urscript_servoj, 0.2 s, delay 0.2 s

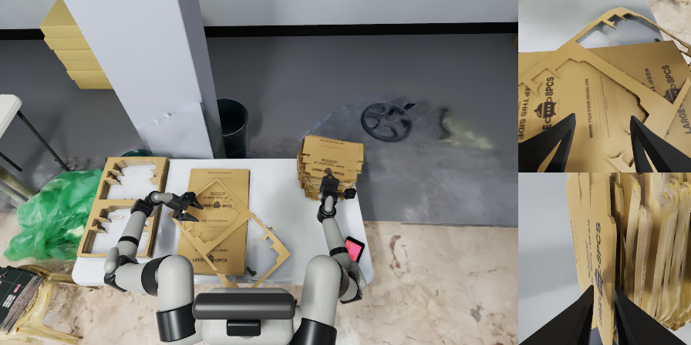R joints -3 28 -9 -93 119 -22 16, 593 -333 145, 89 -23 -40, -38 11 -92, 19. L joints -19 49 -21 -75 13 -21 -90, 429 227 137, -20 -76 -62, -98 20 7, 55. Camera -81 -35 1260, 53 1 -85, -1 -100 -1
servoj([-0.0570, 0.4827, -0.1544, -1.6147, 2.0789, -0.3795, 0.2862]) # right
rq_move(200) # right
servoj([-0.3356, 0.8478, -0.3670, -1.3007, 0.2303, -0.3663, -1.5729]) # left
rq_move(99) # left

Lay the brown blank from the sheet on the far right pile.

servoj([0.0526, 0.5510, -0.1258, -1.7344, 2.0904, -0.3445, 0.2192]) # right
rq_move(199) # right
servoj([-0.3948, 0.9023, -0.4836, -1.3141, 0.1717, -0.4636, -1.5129]) # left
rq_move(97) # left
